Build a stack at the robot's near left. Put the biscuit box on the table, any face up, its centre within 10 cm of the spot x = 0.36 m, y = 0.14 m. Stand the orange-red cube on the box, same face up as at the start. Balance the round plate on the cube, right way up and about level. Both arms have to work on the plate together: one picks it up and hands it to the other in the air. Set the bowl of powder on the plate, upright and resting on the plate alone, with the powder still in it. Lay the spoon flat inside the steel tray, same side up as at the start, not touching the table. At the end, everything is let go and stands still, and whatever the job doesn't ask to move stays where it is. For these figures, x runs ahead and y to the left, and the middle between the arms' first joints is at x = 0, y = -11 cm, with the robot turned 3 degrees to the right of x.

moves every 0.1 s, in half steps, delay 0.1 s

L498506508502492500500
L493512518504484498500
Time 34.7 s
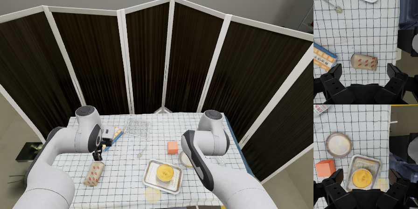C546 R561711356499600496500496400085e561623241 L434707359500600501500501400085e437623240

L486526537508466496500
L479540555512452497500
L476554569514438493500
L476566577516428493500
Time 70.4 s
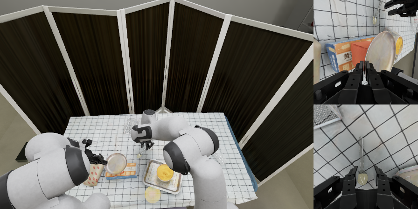C546 R487771402490598485584500445031e537638328 L429750362570571500571430498005e428617292

R487490511
R487492509 L498498504
R492496506 L498496504
R494502502 L498496504
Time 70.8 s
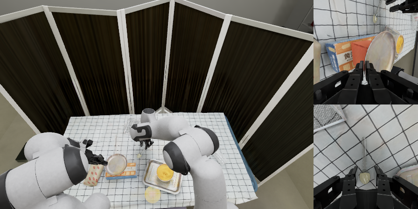C546 R485769403490598485583500445031e537638328 L429750362570571500571430497004e427617293

R498504500
R502504500
hold
hold
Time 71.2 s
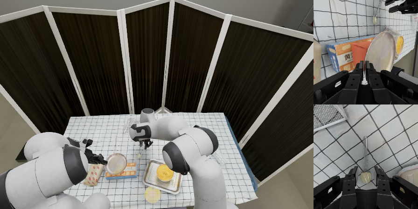C546 R485770403490598485583500445031e536638328 L429750363570571500571430497004e427617293

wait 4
R496516500502496500500
R494530502502494500500
R490552497
R488568497
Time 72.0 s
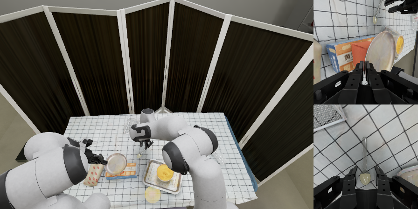C546 R485771403491598484584499445031e536639328 L429750363570571500571430497004e427617293

R488562501
R488550503
R490532505
R490518507
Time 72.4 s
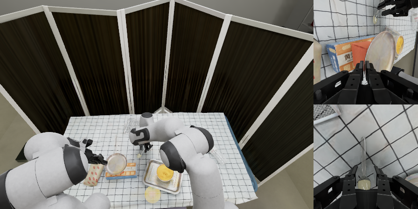C546 R485779401492598484584498446031e534643331 L429750363570571500571430497004e427617293

R490510507 L500506498
R492510508 L500512498500500496496
R492508508 L500516500
R492508506 L500520500500500494496
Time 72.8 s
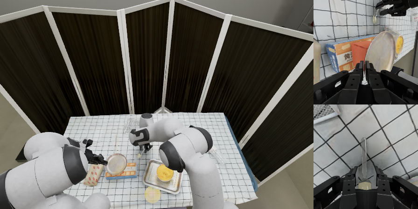C546 R484780402492598484584498446031e533644332 L429750363571571500571429497004e427618293

R492508506 L498516502
R492506506 L496512506
R492506506504498502470 L494508508504500500518
R492506506504498502470 L491506510504500502518
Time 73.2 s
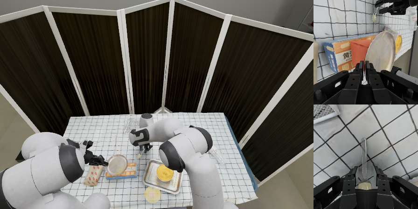C546 R484781402492598484584498446029e533644332 L430752362573569499569427499005e424618294

R492506504502498502473 L491506510504500502517
R494504502502498502483 L492506508504500502507
R498502500500498502492 L494506506
R500502500500498502492 L496506504
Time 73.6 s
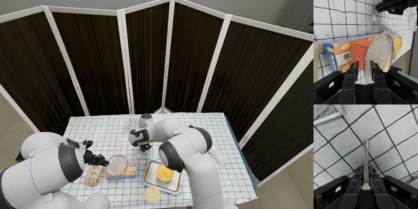C546 R483781402492599485584499446008e533644332 L430752362572569499569428498023e424618294

R500502500500500502492 L498506502
L500504502
hold
hold
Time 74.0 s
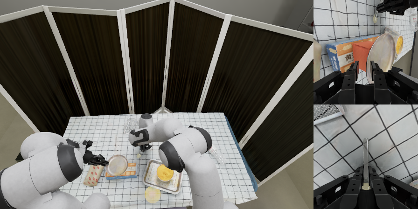C546 R483781402491599485585500447008e533644332 L429753363572569500569428498023e423619295

hold
R502482498 L486484499
R502462498 L470470500
R510424495 L480430499500502506511
R521388491 L496390496499504510511
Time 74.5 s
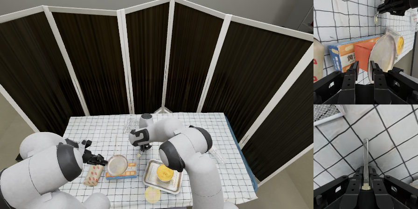C546 R483780403491599486585500447008e534643331 L426751364572570501570428497026e426618293

R568386474498518500492 L559388489499506520508
R615398454496534498492 L617400485498506530500
R658428433494548498492 L669434481498504536500
R681454418494556498492 L700466473498504540500
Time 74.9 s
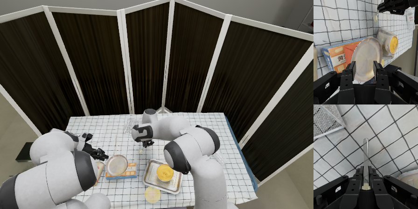C546 R490769404489599488581502441008e539637327 L433738366568573499573432492034e438617287

R685468414496560500492 L702490463500502542500e685540350
R681472414498560500492 L688502465502500542500e647548350
R675472414500562500492 L676506470504498540500
R671470415500562500492 L672506476504498538500
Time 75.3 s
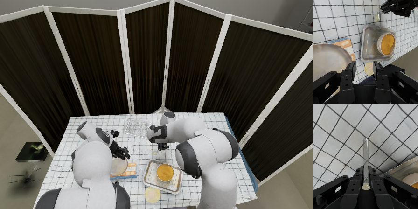C546 R521768396487599489560500420008e549628318 L469735364553585494584447487034e463620269

R667468417500562502492 L669508481506496538500
R665470417500560502492 L671508488506496536500
R653472422500558502492 L659538493506498536500e546528473
R640474426500556502492 L644572496506500538500e545520517
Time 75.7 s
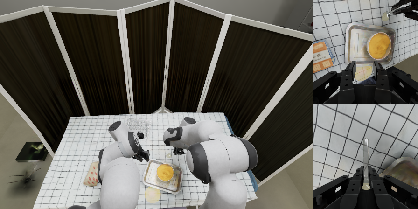C546 R547767389485599493536499407008e557623311 L496737361535593495592464482034e472625259

R602476438500544502492 L592610499502500534500
R567478450502534504492 L546636501500500530500
R528480464502524504492 L510618505497498520500
R502482472500516504492 L494590506495496512500
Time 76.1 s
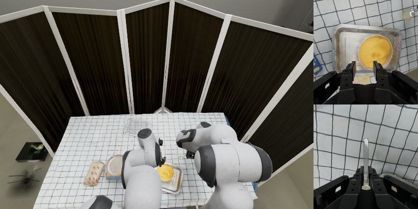C546 R562766384485599496521499402008e561621306 L508751361520598498596480478034e478628262

R491484477500510504492 L494550506496494506500
R489484479500508504492 L498526504498494502500
R489486479500508504492 L498514500
R489486479500508504492 L498512496
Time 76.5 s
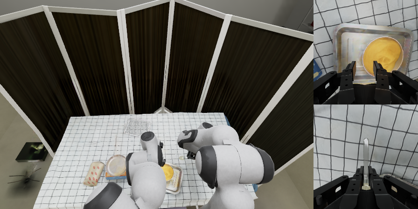C546 R563765383484599497519500402008e562620304 L508758362517599497596483479034e481629268

R489486481500508502492 L496514494
R491488485 L496514494
R494492492 L496512494
R498496496 L496508496
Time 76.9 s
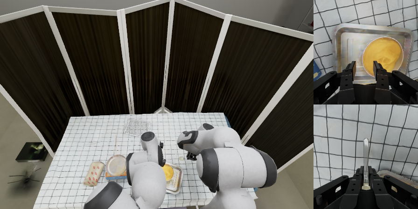C546 R562764381483599497515500401008e562619302 L508759362516599497596484479034e481629269

L496506498
R502504502 L498504498
R502504502
R500504504
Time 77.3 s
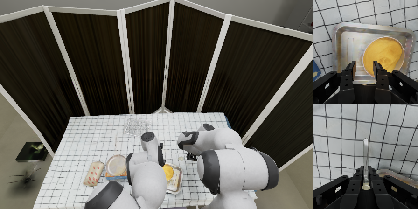C546 R562763380483599498515500401008e562619300 L508759361516599497597483481034e482629269

R500504504
R500504504
R500504504
R500504504
R500504504
R502504504
R502504504
R502502504
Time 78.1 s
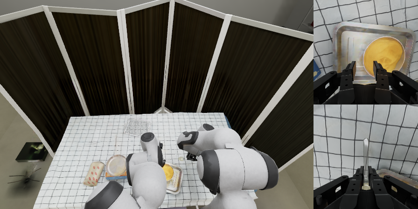C546 R562763380483599498515500401008e562619301 L507760361516599497597483481034e482629269

hold
hold
hold
hold
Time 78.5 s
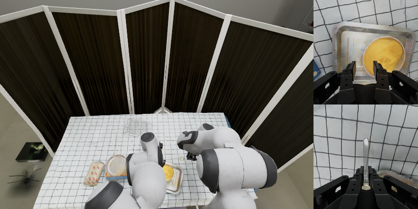C546 R562764381483599497515500401008e562619301 L507760361516599497597483481034e482629269

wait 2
L500514500
L502530500
L504544500
L502554504
L502550508
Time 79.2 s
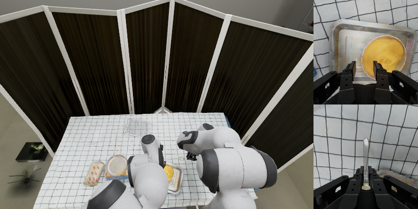C546 R562764380483599497515500401008e562619302 L508765360517599497597483482034e484630271

L503544512
L507534514
L509528517
L509518517
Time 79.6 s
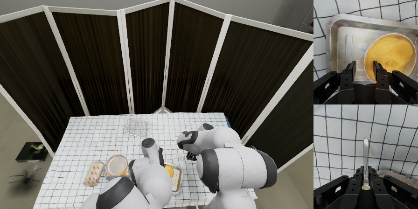C546 R562764380483599497515500401008e562619302 L508771359516599497597484483034e487633273

L509510517
L507504516
L507502516
L507500514500504498466
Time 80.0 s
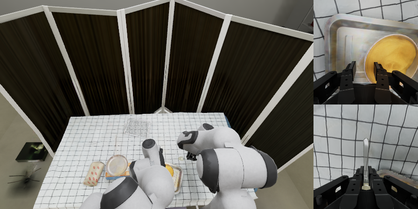C546 R562764380483599497515500401008e562619302 L508772359516599497597484483034e489634273

L507500514500504498466
L505500512500504498470
L506502506498502500480
L504502502498502500490
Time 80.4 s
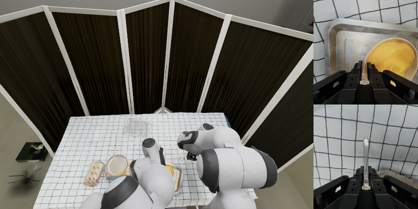C546 R562764380483599497515500401008e562619302 L509772361516599498597484481008e489635274

L502502498498500500495
L502502496498500500495
L500502496498500500495
L500502496
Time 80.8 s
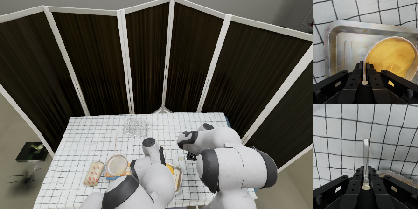C546 R562764380483599497515500401008e562619301 L509772362516599498597484481005e490635274

L500502494
L500502494
L500502494
L500482494
L500460494
L486428495
L470400498
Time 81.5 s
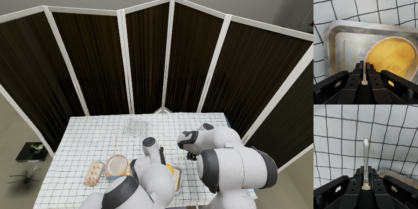C546 R562763381483599497515500401008e562619301 L509769362516599497597484480005e488634272

L442380495
L419374485496496496495
R481502489 L395384480494496496495
R463504478 L381398475494496496495
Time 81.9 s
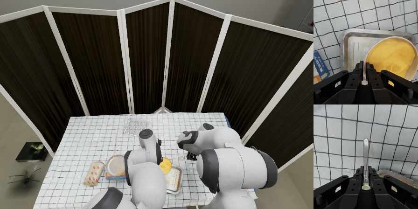C546 R562763381483599497515500401008e561619301 L503752365516599500596485478005e481630265

R436508460 L365422478494496498495
R415510447 L351438482
R401512440 L339460485
R395512438504506500492 L331478484
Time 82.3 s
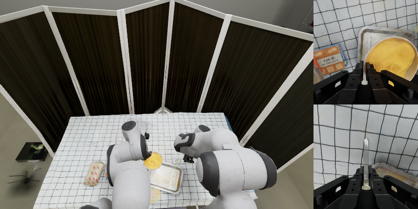C546 R552765374483598494518498402008e560618299 L482737365519598499596481480005e475627258

R395512438506508500492 L329490484498500504495
R397510438506508500492 L327498484
R399510440506510500492 L327500484
R401510440506510500492 L329500484496500500495
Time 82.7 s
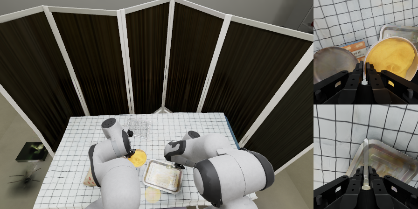C546 R537767365483598494519498402008e557617295 L459734366517598501597483480005e474626259

R405520443506510498492 L337502485
R411530445504508498492 L343506485
R440548463504508498492 L389534484494500498495
R467564480504510498492 L431560484492502496495
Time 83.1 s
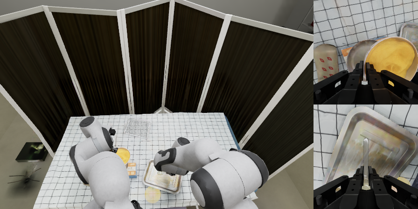C546 R524768358482598495519498402008e553617294 L438732367516599503597484481005e473625263

R492568496504510498492 L469568488492502498495e431466550
R504566504502506496492 L485570487494502500495
R506552508 L491556487494502500495
R499536514 L495544486
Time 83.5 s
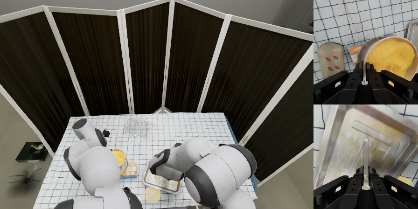C546 R522776354482598495517498401008e550619299 L432738367519598502596482481005e468622269

R497524516 L495532486
R497516516 L493528486
R497514514504504498492 L493526486
R499514512504504498492 L491526485
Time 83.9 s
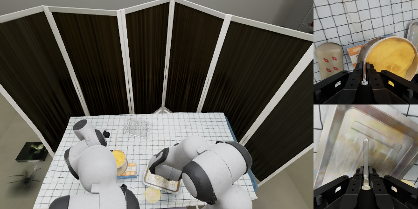C546 R522777355483598496516499401008e548620302 L432739366519598501596482480005e465621271

R500514508 L493522486
R498512504 L495516490
R498508502 L498508496
R496502502
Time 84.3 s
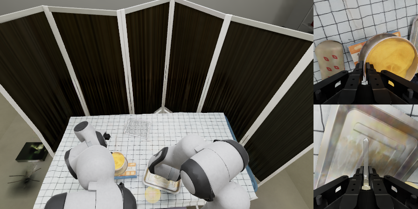C546 R522778356483599497515500401008e548621304 L432742365518598499596482479005e464620272

hold
R500496500 L500496502
R502496500 L500494502
R502496498 L500496502
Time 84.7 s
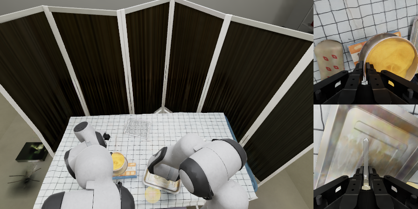C546 R522779356483599497515500401008e547621305 L432742365518598499596482480005e463620272

R502496498 L500496502
R502496498 L500496502
R502496498 L500496502
R502496498 L500496502
R502496498 L500496500
R502496498
R502496498
R502496498
R502496498
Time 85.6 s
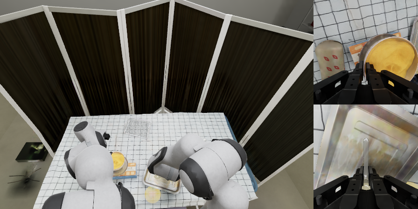C546 R522779356483599497515500401008e547621305 L432742365518598500596483480005e463620272

R502498496
R502498496
R502500496
hold
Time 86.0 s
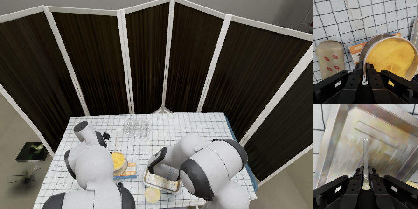C546 R522778356483599497515500401008e547621304 L431742365518598500596483480005e463620272

hold
hold
hold
hold
